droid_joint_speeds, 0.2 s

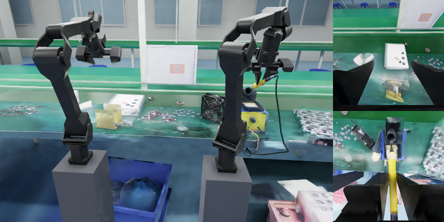R joints -39 81 89 -85 -11 -40, 227 -391 234, 29 1 -96, 4 -100 0, 14. L joints 2 70 73 -45 0 1, 352 261 273, 74 3 -67, 2 -100 -1, 86. Camera -655 -105 462, 92 8 -38, 8 -100 0

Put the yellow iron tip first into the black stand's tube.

[0.12, 0.08, -0.05, 0.15, 0.02, 0.12, 1.00, 0.00, 0.00, 0.00, 0.00, 0.00, 0.00, 0.00]
